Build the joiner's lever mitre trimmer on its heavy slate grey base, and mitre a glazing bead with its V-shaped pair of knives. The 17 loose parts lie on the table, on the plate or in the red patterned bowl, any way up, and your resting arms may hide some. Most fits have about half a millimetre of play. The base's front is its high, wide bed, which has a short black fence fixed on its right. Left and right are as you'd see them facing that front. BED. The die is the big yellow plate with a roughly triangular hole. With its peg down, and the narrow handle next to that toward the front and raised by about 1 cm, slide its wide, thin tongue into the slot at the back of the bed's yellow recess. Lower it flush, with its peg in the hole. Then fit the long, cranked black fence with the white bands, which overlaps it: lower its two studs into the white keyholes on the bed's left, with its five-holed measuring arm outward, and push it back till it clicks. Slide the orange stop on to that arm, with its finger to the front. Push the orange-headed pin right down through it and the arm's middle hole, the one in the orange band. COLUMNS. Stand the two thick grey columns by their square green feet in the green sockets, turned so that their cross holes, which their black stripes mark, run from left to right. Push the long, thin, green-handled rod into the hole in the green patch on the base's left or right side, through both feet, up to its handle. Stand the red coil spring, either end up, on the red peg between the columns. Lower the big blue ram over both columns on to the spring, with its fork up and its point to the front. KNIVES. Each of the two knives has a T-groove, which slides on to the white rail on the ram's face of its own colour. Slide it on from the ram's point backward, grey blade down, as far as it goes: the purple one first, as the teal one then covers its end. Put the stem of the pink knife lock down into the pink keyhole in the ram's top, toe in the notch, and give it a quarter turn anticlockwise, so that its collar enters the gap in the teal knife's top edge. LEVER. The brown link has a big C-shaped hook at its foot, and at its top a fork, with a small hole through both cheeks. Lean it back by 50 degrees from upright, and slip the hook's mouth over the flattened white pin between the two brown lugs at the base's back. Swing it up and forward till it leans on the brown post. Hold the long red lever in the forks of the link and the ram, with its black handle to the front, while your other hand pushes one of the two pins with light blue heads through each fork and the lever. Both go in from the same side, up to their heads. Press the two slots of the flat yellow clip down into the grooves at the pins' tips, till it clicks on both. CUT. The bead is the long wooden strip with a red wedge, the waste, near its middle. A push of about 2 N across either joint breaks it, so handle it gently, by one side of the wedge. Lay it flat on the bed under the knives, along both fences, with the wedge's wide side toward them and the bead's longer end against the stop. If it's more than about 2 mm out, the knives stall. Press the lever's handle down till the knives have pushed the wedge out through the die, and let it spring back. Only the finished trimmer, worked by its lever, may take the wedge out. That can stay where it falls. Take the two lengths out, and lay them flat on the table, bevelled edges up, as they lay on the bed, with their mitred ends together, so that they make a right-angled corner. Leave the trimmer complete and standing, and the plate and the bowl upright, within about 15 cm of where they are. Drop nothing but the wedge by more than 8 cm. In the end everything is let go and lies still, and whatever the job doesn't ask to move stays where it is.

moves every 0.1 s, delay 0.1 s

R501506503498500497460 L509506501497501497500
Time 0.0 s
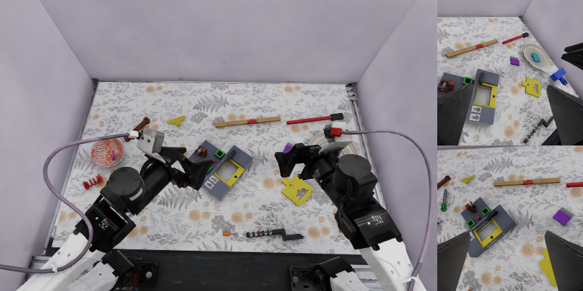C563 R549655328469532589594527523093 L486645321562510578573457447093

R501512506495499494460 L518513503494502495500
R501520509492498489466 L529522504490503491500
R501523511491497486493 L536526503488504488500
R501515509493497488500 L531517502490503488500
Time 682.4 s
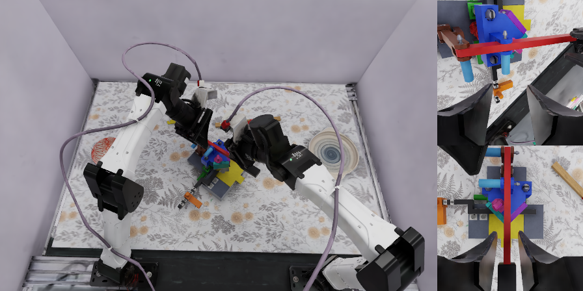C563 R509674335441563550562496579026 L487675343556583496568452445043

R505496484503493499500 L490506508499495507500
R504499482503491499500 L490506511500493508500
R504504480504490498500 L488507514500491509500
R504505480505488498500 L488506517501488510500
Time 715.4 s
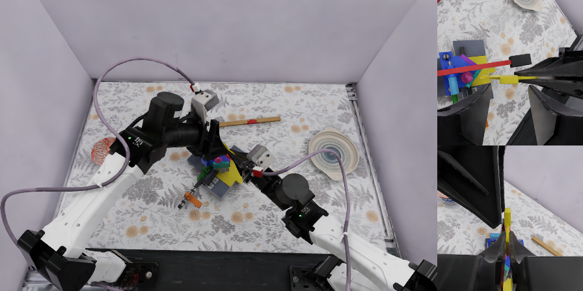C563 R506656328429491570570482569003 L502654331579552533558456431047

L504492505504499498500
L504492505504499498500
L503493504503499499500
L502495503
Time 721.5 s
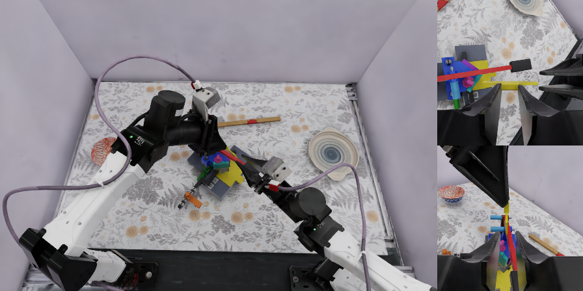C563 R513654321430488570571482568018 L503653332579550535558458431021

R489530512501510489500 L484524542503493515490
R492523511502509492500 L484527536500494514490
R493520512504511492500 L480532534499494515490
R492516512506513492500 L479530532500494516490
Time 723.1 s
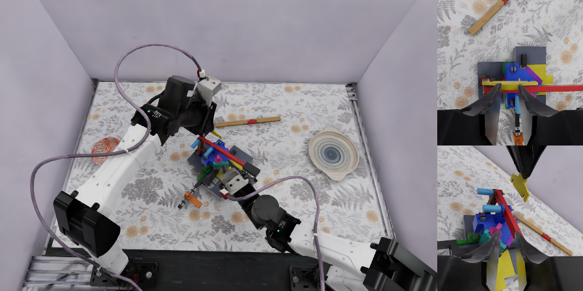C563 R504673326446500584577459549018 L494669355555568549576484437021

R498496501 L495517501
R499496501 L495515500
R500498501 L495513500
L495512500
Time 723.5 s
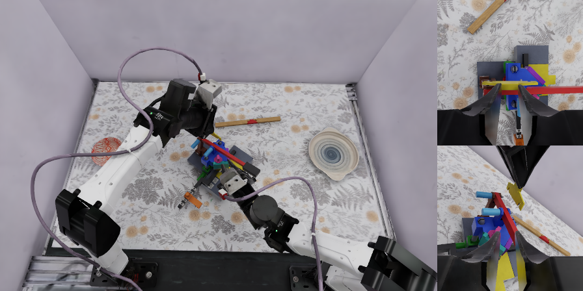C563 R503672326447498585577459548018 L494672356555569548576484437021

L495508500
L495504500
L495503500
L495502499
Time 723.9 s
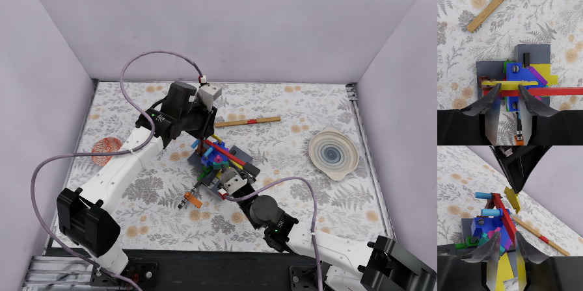C563 R503672327447498585578459548018 L494674356555569548576484437021

L495502499
L494503499
L495503499
L496502500
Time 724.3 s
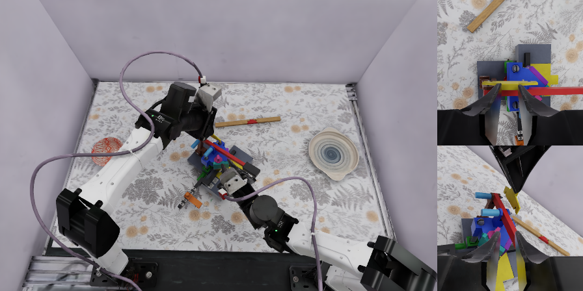C563 R503672327447498585578459548018 L493674355555569548576484436021

L497501501
L498500501
L498500501
hold
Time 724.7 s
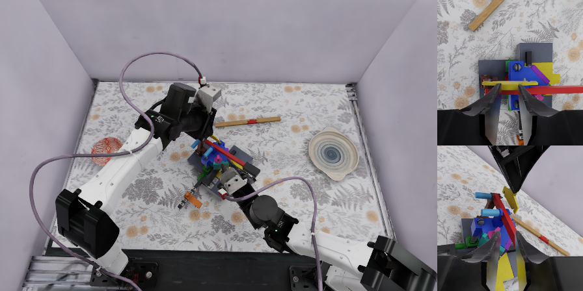C563 R503672327447498585578459548018 L493675355554569548576485436021

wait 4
L499501500
L498502500499499500490
L498503500
L498505500
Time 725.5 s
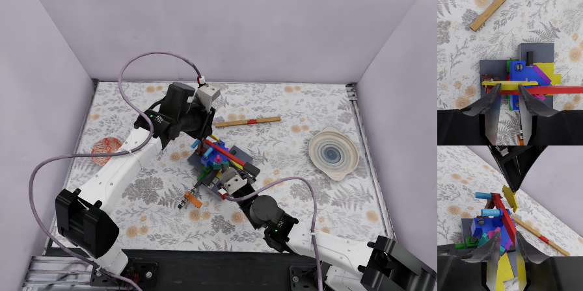C563 R503672327447498585578458548018 L492675356554569549576485437021

L498506499
L498506499499498500490
L499504499
L499501500
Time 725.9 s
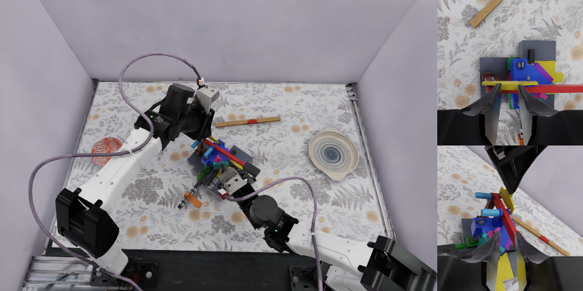C563 R503672327447498585578458548018 L492677355553570548577485437021

L500500499
L500500498
hold
hold
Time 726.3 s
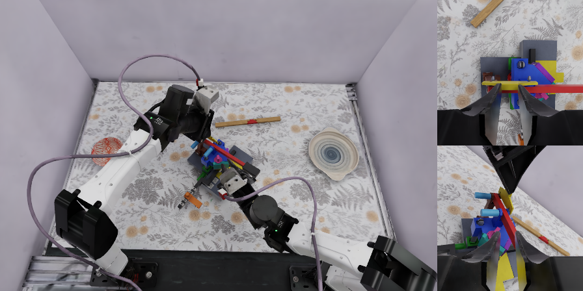C563 R503672327447498585578458548018 L491677355553570549577486437021

hold
hold
L501501498
L501500497499500498490
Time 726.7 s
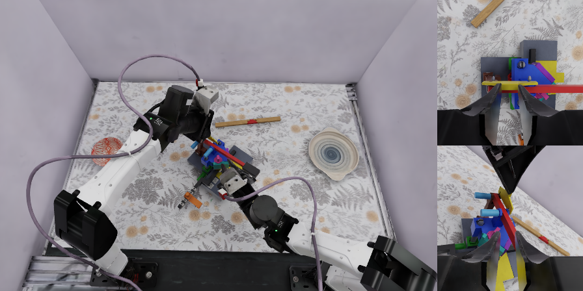C563 R503672327447498585578458548018 L491677355553569549577486438021

L501500497
L501501497
L501501498
L501502498
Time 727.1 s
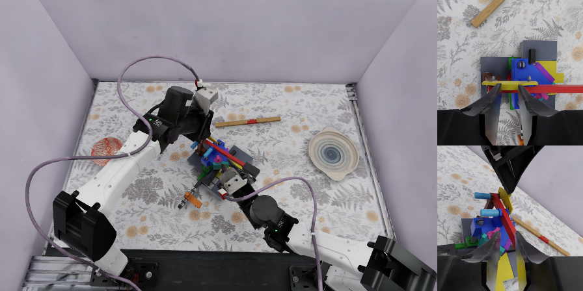C563 R503672327447498585578458548018 L491677355553569550577486438021

L501502498
L501503498
L501503498
L501503498
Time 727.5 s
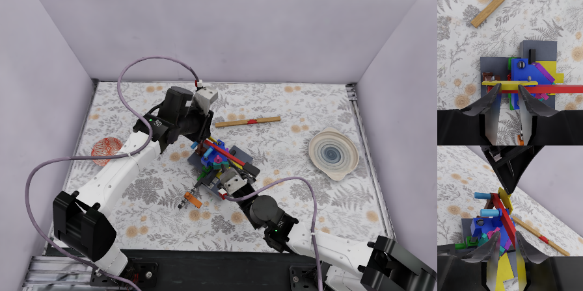C563 R503672327447498585578458548018 L491677355553569550577485438021

L502504497
L504504496
L504504496
L504504496
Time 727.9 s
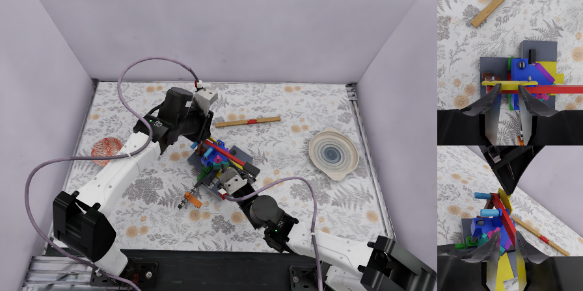C563 R503672327447498585578458548018 L491678355553569550577485438021

L504505496
L504505496
L504505496
L504504496
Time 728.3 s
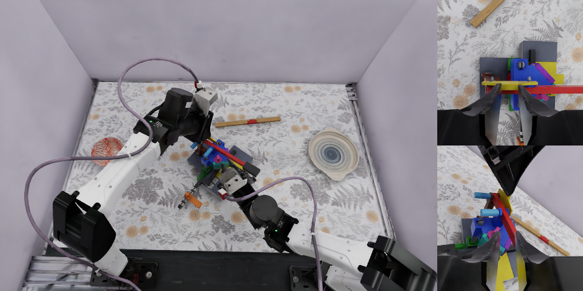C563 R503672327447498585578458548018 L491678355553568550577485439021

L503504496
L503504496
L503504496
L503504496
L502503497
L501503498
L501502498
L501502498
L501502498
L501502498
L501502498
L500502499
L500502499
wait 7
L501503499
L501505498
L501508497
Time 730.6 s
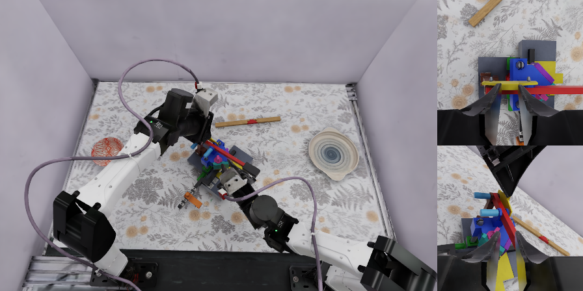C563 R503672326447498585578458548018 L491678354554568549577484438021

L500511496498500500490
L499511496497500501490
L498510496497500501490
L498512495496500502490
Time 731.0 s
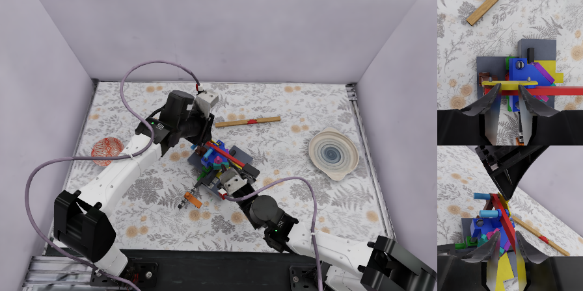C563 R503672326447498585578458548018 L492680354554569549577484438021

L497514494495500502490
L497516493494500502490
L497518492494500503490
L497518492494500503490
L497518492494500503490
L497518492494500503490
L497518492494500503490
L497517492494500503490
L497516492494500503490
L497516492494500503490
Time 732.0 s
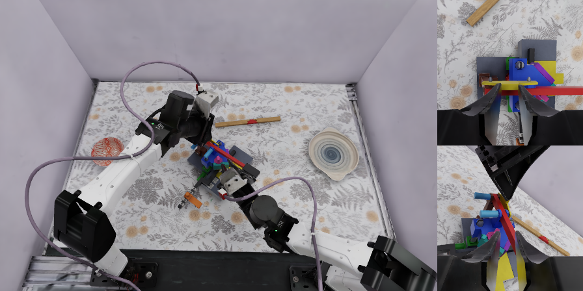C563 R503672326447498585578458548018 L492680354554568549577484438021

L497516492494500503490
L497506497497500501517
L498497502500500500517
L498497501500500500516
L501491507503499499500
L502488511506499497500
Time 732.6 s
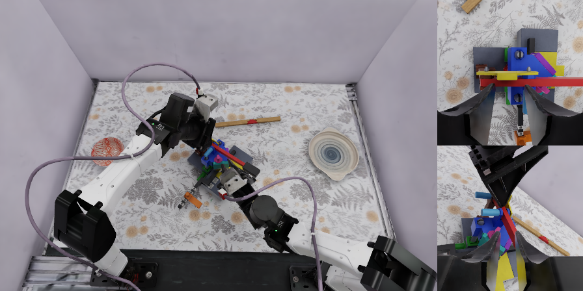C563 R503672326447498585578458548018 L490683351552573545577482439037

L503487513506499497500
L503486513507499497500
L503486513507499497500
L503486513507499497500
L503487512506499497500
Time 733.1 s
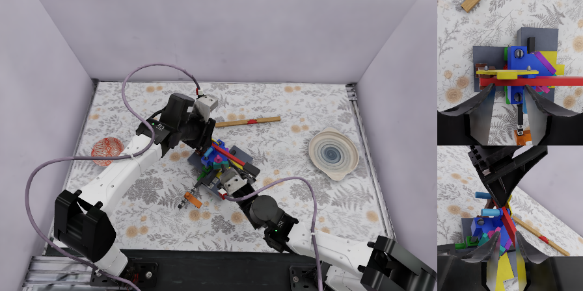C563 R503672326447498585578458548018 L490683351552573545577483439037

L502488510505499498500
L501490508504500499500
L501492505
L500495503
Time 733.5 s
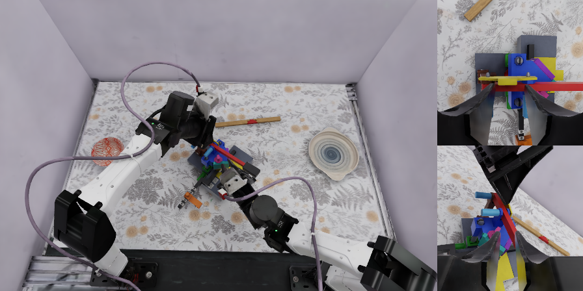C563 R503672326447498585578458548018 L492681353554570548577483438037

hold
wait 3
R503496501503499497500 L497497497
R507493502506498495500 L495494494
R510488502510496492500 L492490491
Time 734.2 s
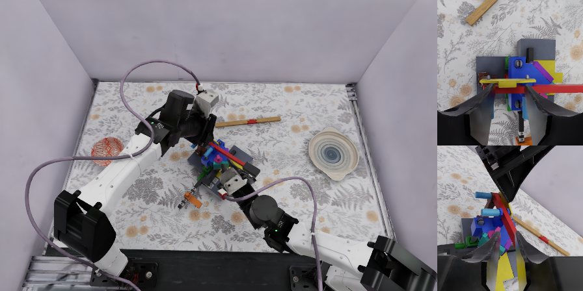C563 R503672326447498584577458548018 L492680354554569548577484438037

R512483500514495490500 L489486488
R514474499518494490500 L489482490
R514469496521493489500 L488479492500501500500
R514467495523492488500 L490479499499502500500
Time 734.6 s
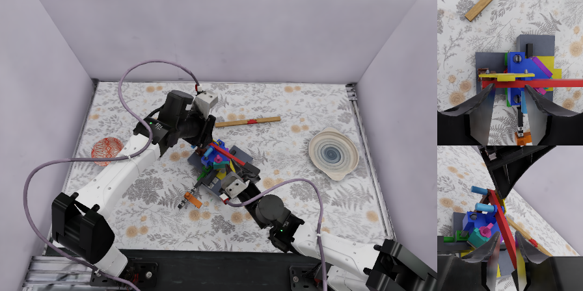C563 R506671326442498582569445547018 L491678352554570548577484438037

R513465494525492488500 L492481503498504500500
R511467493524493490500 L494486507496507501500
R510469493523494491500 L496496510494509502500
R508473493520495492500 L495508512491511503500
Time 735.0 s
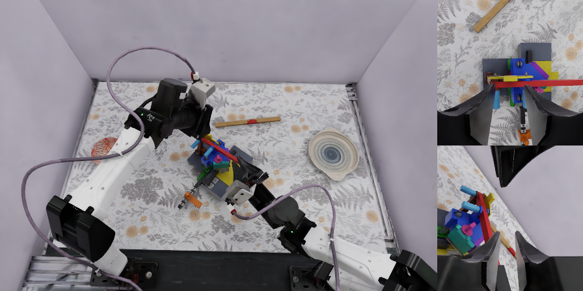C563 R510666325436492576558429541018 L490669356556567549575485435037

R508474494519496494500 L494513512490512503500
R507475494516496496500 L493514514492515502500
R506478494514497497500 L492515515494517501500
R506480495512498498500 L492520515496518500500
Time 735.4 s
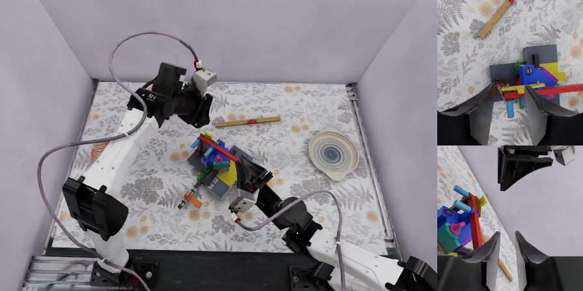C563 R512662324431488572550420534018 L489669364558570542569484429037

R505481496511498499500 L492524514497519499500
R505484497509499500500 L494528514499520498500
R505485498507500501500 L495528516501520497500
R504485498506500502500 L496531517504520496500
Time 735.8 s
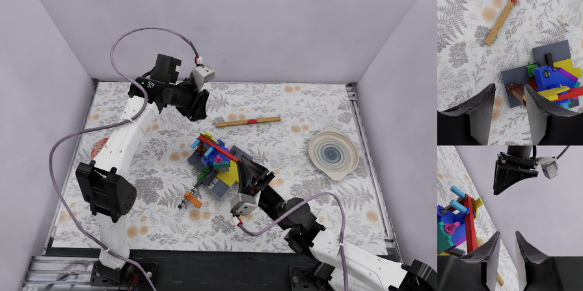C563 R512661323429486569546416530018 L487675372564569533558485420037

R504485499505500503500 L496533519506521495500
R504486499505500503500 L497537520508521493500
R504487499504501503500 L499538523510521492500
R504488499504501503500 L501529517509516493500
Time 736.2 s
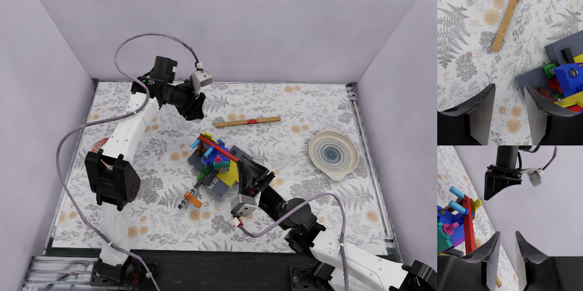C563 R512660322429485569545416528018 L485685379570566526544488411037

R503491500503501502500 L503530514509516493500
R502496500 L505532512509516492500
L505534510508515492500
L504546508505515492500
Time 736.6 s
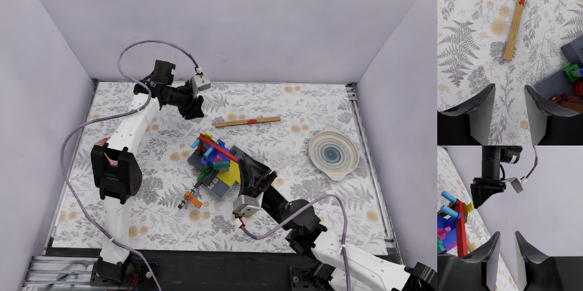C563 R513657322430481568547416525018 L486692386577560523531497405037

R500502501 L504548505503514493500
L505537502503512493500
L508531499502510494500
L509524497501509494500
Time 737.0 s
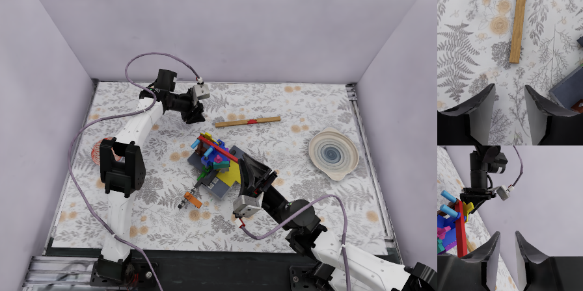C563 R513657322430481568547416525018 L487705389581556518521501402037

L509521495500508494500
L509524493498508495500
L508523492497507495500
L508519492497506495500
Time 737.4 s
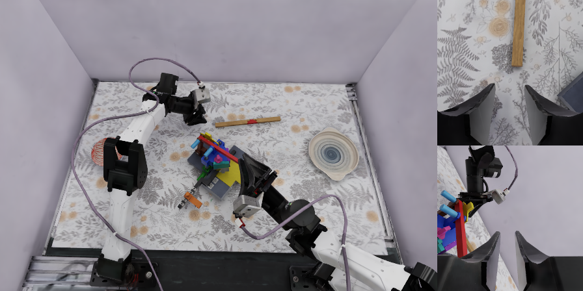C563 R513657322430481568547416525018 L489710390583554515516503401037

L508514492497506495500
L508511492497505495500
L508512492497505495500
L508512492497505496500
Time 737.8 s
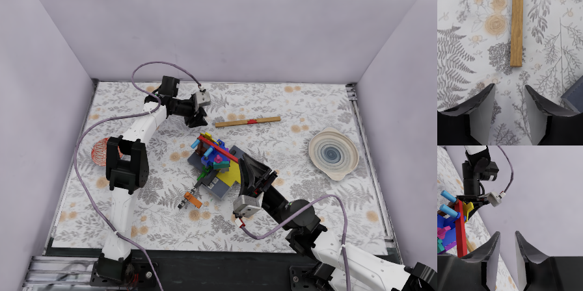C563 R513657322430481568547416525018 L489714390584552513514503401037

L507511492497505496500
L506509492497504496500
L505506491497504496500
L505503491497503496500
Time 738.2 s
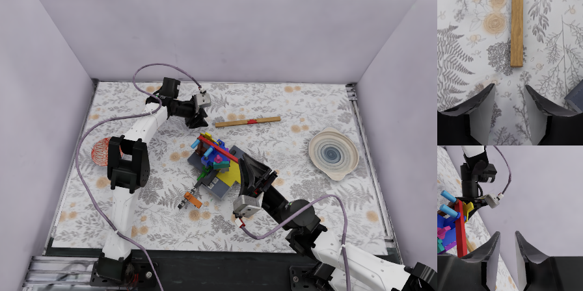C563 R513657322430481568547416525018 L490716390585552513513504401037

L504504491496503497500
L504504490496503497500
L503505490495503497500
L502506491496502498500
